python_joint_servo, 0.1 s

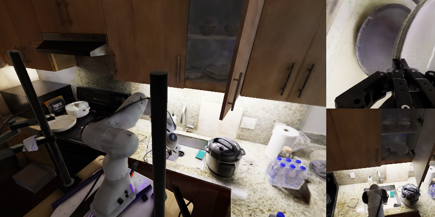R joints 7 75 -3 -86 111 160 -48, 622 38 156, 39 30 -87, 68 54 50, 6. Camera -332 -444 1182, 77 43 -48, 49 -87 0
arm.servo_j([0.129, 1.308, -0.058, -1.502, 1.942, 2.784, -0.839])
arm.gripper.move(0.006)

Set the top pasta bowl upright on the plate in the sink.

arm.servo_j([0.138, 1.337, -0.063, -1.470, 1.880, 2.796, -0.770])
arm.gripper.move(0.000)
